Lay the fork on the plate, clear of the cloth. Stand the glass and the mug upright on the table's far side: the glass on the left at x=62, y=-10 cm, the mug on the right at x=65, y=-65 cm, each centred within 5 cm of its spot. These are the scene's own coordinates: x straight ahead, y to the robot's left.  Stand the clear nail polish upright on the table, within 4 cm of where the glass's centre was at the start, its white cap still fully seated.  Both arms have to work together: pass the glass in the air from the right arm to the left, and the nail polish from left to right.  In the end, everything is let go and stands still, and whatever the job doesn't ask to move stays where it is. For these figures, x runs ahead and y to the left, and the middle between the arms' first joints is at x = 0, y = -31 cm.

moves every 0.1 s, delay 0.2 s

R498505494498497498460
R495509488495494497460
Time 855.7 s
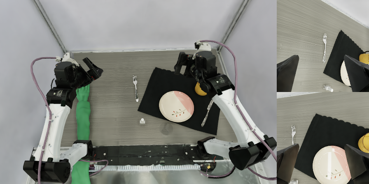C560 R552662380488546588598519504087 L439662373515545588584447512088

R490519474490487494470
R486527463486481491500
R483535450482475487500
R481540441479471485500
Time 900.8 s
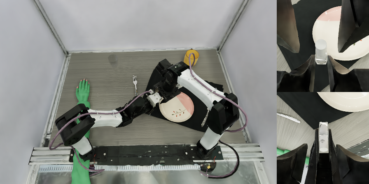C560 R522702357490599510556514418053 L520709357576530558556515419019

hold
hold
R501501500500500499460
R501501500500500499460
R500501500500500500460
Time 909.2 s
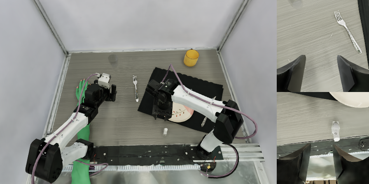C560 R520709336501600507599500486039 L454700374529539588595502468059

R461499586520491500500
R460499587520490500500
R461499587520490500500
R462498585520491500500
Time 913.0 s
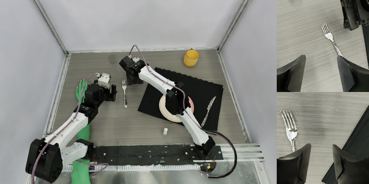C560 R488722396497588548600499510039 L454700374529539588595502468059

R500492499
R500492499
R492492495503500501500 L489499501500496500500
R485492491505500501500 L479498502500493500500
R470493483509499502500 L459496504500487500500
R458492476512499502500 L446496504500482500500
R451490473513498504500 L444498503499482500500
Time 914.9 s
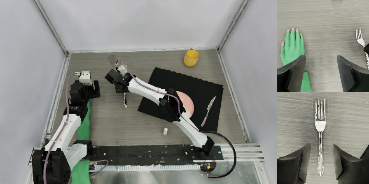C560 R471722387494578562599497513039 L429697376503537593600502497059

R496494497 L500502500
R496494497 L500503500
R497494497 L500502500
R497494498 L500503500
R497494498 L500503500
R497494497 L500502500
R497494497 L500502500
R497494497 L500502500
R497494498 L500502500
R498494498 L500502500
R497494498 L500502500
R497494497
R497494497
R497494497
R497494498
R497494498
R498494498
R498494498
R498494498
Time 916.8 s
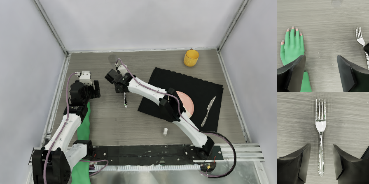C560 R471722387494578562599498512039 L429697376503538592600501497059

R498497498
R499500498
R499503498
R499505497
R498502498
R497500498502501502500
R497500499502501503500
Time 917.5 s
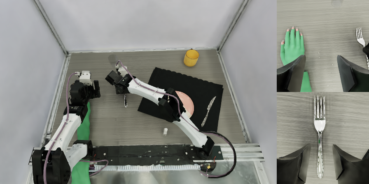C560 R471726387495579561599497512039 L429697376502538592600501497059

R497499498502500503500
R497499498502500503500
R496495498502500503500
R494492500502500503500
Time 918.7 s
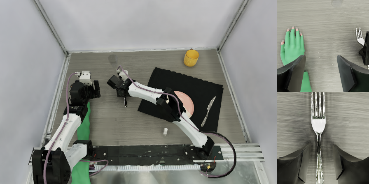C560 R471734387494578562599498512039 L429697376502538592600501497059

R498505497
R499508496
R500511495
R501514494
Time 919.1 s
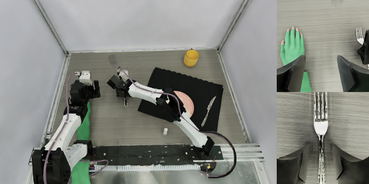C560 R471734387493577563599500512039 L429697376502538592600501497059

R500500500500500500500
hold
hold
R499500498
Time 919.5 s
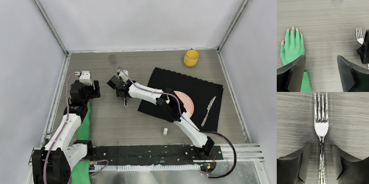C560 R470733388493576565599500511039 L429697376502538592600501497059

R498500498500499500460
R499500498500499500460
R499500498500500500474
R499500499499500500493
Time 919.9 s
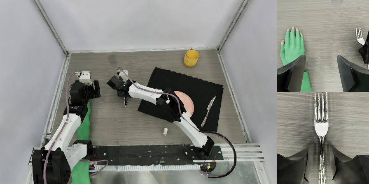C560 R470733388493576565599500511008 L429697376502538592600501497059

R499501499499500500493
R499500499500500500493
R499493498
R499486498
R500474499
R499461500
R498455500
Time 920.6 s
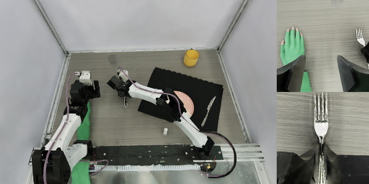C560 R471733388493576564599499511008 L429697376502538592600501497059

R499456499
R503467497
R505476495
R505484495
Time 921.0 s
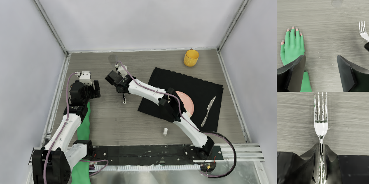C560 R469721389492575566599501511008 L429697376502538592600501497059

R504489496
R502490497
R500490498
R499489499
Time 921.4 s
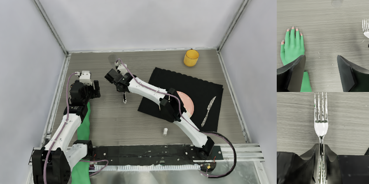C560 R470720388493576564599499511008 L429697376502538592600501497059

R499489500
R499489499
R499490499
R499490499
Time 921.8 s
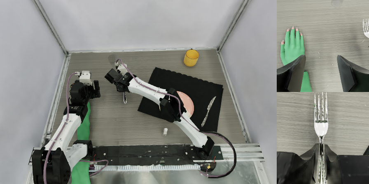C560 R470720388494576564599499511008 L429697376502538592600501497059

R499490499
R499490499
R499491499
R499490499
R499490499
R499490499
R499490499
R499490499
R499491499
R498491500
R499492500
R498492500
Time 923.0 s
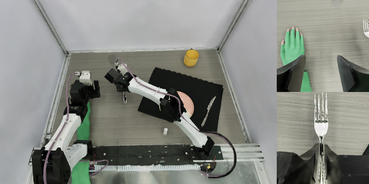C560 R471719388494576564599499511008 L429697376502538592600501497059

R499494500
R499494500
R499495499
R499495499
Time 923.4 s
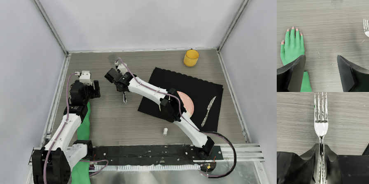C560 R470719388494576564599499511008 L429697376502538592600501497059

R508495497
R516495494
R535496489500500501493
R546493488
R560492487501499504493
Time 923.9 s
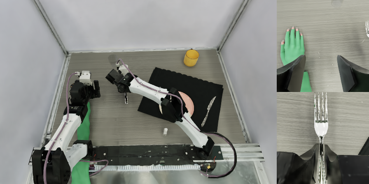C560 R474720385495577563599497511008 L429697376502538592600501497059

R568492489501499505493
R572495488501498506493
R571499486501497505493
R571503483500496505493
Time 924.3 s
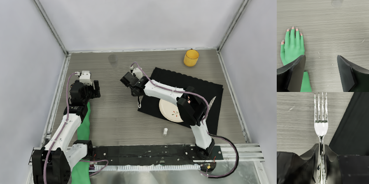C560 R499718378498578562600496508008 L429697376502538592600501497059

R570505482500495504493
R569506482499495503493
R568507481499495503493
R560508483499494502493
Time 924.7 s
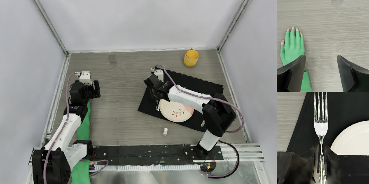C560 R526717372497578562600499506008 L429697376502538592600501497059

R554511483498493501493
R539519486498492501493
R528528489497492501493
R512537493497492501493
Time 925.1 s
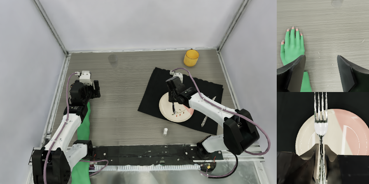C560 R545716367497578562600500505008 L429697376502538592600501497059

R501540497498493501493
R494534501499493502493
R493529503500495502493
R493521503500495502493
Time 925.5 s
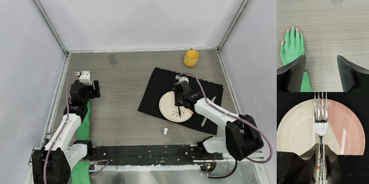C560 R551724364496579561600499507008 L429697376502538592600501497059

R495516502500496502493
R496513500499496501493
R497514499498497501493
R497515497497497500493
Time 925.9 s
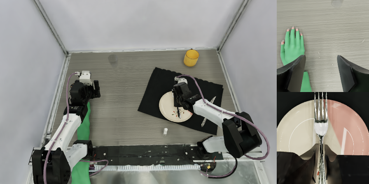C560 R550726366494578563600500509008 L429697376502538592600501497059

R498516497497497500493
R498515497497497500493
R498515497497497500493
R498516496497497500493
R498516496497497500493
R498516496497497500493
R498516496496497500493
R498516496496497500493
R498514496497497500493
R498510497498497500493
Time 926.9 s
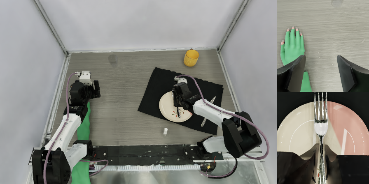C560 R550727366494578562600500509008 L429697376502538592600501497059

R498509498498497501493
R498508498498497501493
R498508498498498501493
R499508498
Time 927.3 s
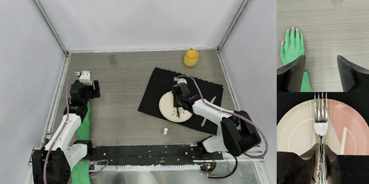C560 R550728366494579562600500510008 L429697376502538592600501497059

R499508498
R499508498
R499508498
R499508498
R499508498
R499508498
R500506498
R500503500
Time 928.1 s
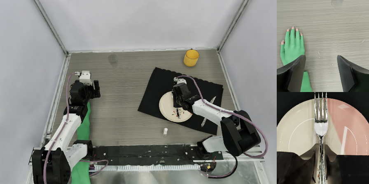C560 R549729365493579561599501510008 L429697376502538592600501497059

hold
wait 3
R500501500500499499525
R500500500500499500525
R500500500500500500522
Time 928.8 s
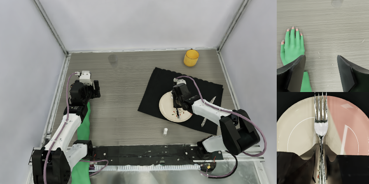C560 R549730365492580560599501511009 L429697376502538592600501497059

hold
hold
hold
hold
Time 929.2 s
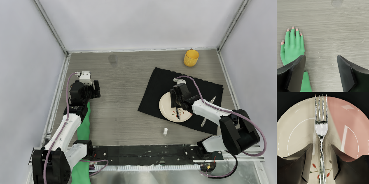C560 R549730365492579560599501511031 L429697376502538592600501497059

R500492499
R500484499
R500468499
R500451501
R499443502
R500448499
R503465493
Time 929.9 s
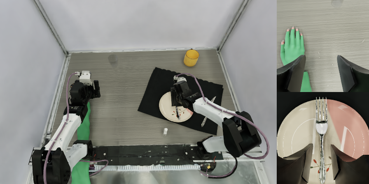C560 R549722366492579561599501512031 L429697376502538592600501497059

R504478490496500498500
R504487490496500498500
R503489493
R501490496
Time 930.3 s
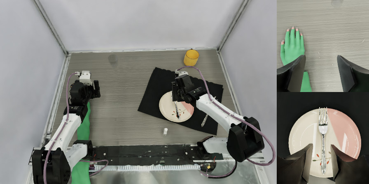C560 R549713367492579561599501512031 L429697376502538592600501497059

R500489498
R500488499
R499488500
R499488500
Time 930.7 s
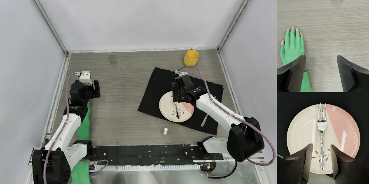C560 R550713365493580559599500512031 L429697376502538592600501497059

R499488500
R499487500
R499488500
R499488500
R499488500
R499488500
R499487500
R499488501
R499492500
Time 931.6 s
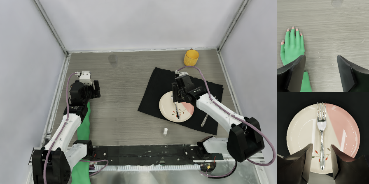C560 R550712365493580559599500512031 L429697376502538592600501497059

R500497499
hold
R500498499
R500498499
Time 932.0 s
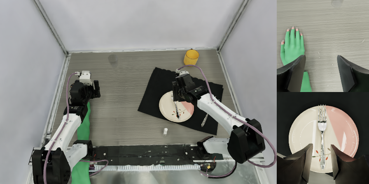C560 R550710365493580560599501512031 L429697376502538592600501497059

R500498499
R500498499
R500498499
R499498500
R499498500
R499498501
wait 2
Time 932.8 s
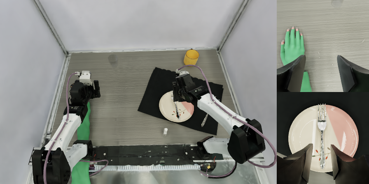C560 R550710365492580560599501512031 L429697376502538592600501497059

hold
hold
hold
hold
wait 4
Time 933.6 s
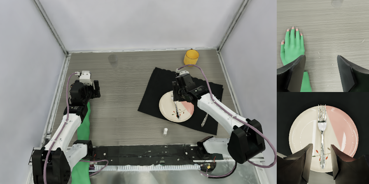C560 R550710365492580560599501512031 L429697376502538592600501497059

hold
hold
hold
hold
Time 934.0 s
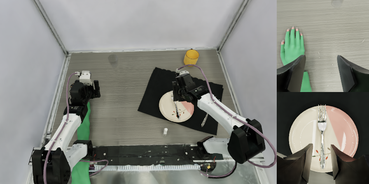C560 R550710365492580560599501512031 L429697376502538592600501497059

done
